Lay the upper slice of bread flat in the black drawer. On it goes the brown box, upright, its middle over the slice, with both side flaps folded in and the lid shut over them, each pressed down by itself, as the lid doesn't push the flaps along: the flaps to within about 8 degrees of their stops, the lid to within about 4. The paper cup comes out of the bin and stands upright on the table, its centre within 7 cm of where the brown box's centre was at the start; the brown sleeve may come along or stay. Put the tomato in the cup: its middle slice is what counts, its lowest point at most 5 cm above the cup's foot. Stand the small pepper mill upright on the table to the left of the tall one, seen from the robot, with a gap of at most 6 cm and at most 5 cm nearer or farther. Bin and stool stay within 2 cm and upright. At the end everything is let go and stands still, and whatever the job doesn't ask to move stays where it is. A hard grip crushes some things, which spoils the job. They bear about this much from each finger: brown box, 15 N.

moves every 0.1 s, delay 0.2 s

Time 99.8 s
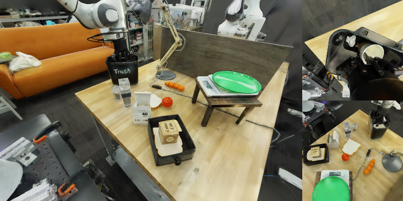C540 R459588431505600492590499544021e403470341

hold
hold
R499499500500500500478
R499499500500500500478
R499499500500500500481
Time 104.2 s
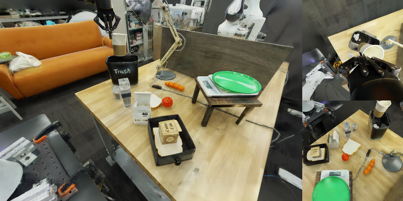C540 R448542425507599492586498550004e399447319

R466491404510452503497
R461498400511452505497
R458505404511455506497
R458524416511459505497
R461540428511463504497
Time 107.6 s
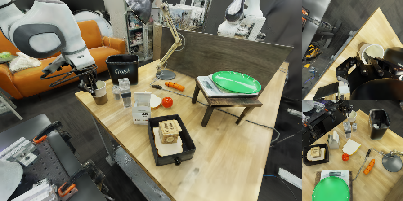C540 R432590371502599513506487599025e400437297

R494430486501501504500e535487391
R494440484501502504500e528491404
R495456485502502504500
R493477487501501504500
R491493489498501503500
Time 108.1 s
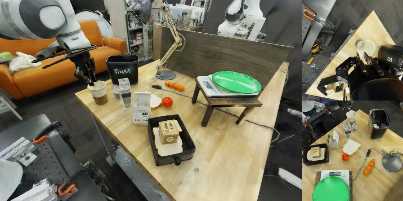C540 R433573371503599515506485599025e406434281

R493501491497501502500
R496503493496501501500
R497501496
R498500498
hold
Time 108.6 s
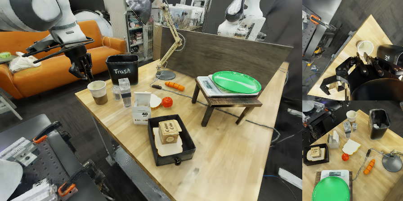C540 R431572369501599514507486599025e408434272

R500498502
R500498503
R500498503
R501498502
hold
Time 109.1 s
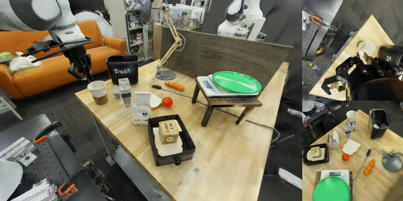C540 R431572368501599513507487599025e408434272

hold
hold
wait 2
R524493500499497500500
R548486501498495500500
R575480502497492500509
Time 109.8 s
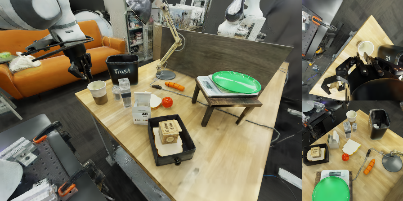C540 R432571369501599513507487599025e409434272

R592476504497491500509
R594481505496490500513
R593487507496489499506
R590497509494489498512
R590504511493489497507
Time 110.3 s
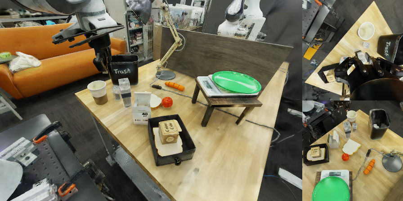C540 R461562367497599511499489599040e411435276

R592512512492489495512
R595519512491489493506
R596532509491489493511e504545614
R594544506490489494506e522554603
R587556505491490496512
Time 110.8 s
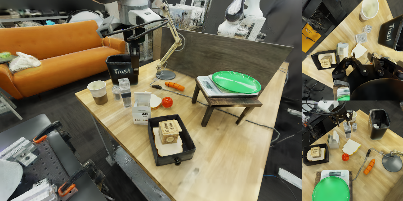C540 R490561370497600509489491599053e410440300

R582563504492490498507
R567559505494492499512
R555553506495493500506
R537540507497495500505
R523528507499496500500
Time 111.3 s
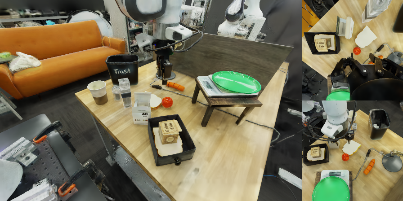C540 R516575369500600500480500598072e418454323

R513519506500497500500
R507515505
R505514503
R504514501
R504514499
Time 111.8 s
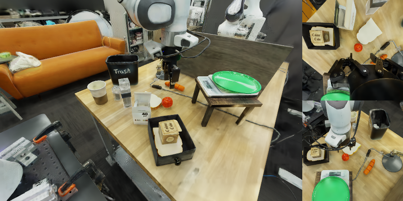C540 R521579371500600499478501597072e422461328

R504511499
R504506500
R503502501
R501499502
R500498501
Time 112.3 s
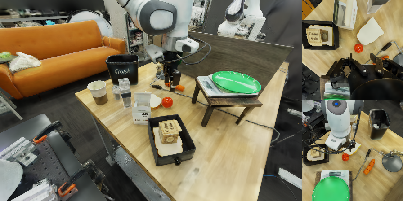C540 R521583371499600498477501597072e424463329

R500498501
hold
hold
hold
hold
R498499499
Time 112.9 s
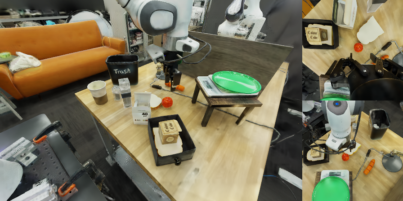C540 R522583371500600499476501597072e424463330

R498499499
R497525499
R497551499
R498561498
R502562495
R505548494
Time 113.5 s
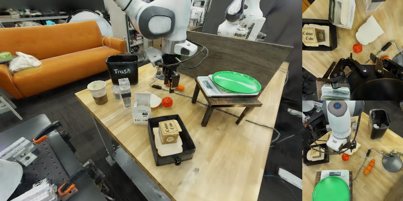C540 R520590372499600501477499597072e425465331

R506532497
R507517500
R508508502
R507504502501499500493
R507503502501499500493
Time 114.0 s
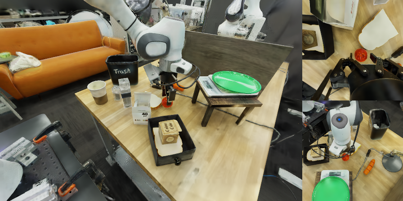C540 R520603371500600499477501597072e427472335

R506504501500499500495
R506504501
R505504501
R505504500
R504504500
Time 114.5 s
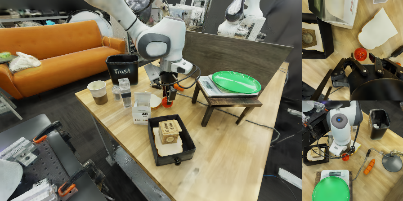C540 R521603371500600499477501597064e428472335

R502503500
hold
hold
R498499501500500501471
R498498500500500501471
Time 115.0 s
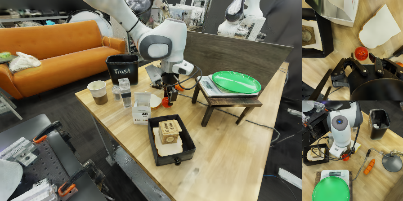C540 R522604371500600499476501597064e429473335

R498499499500500501474
R498499499500500501484
R498499499500500501484
R498499499500500501484
R498499499
R498499499
R498499499
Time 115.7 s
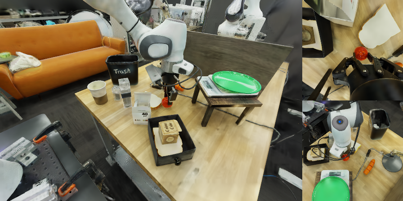C540 R522604371500600499476501597052e429473335

R498499499
R499479499
R499459499
R499440499
R499427499
R496442498
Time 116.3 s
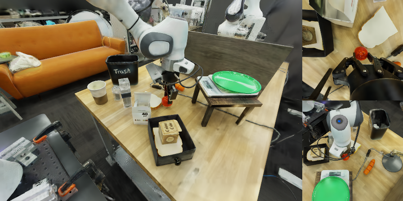C540 R522598371499600500476500597052e428471334

R494463497
R493484494
R494497492497502499490
R495501492496502499490
R496500493497502498490
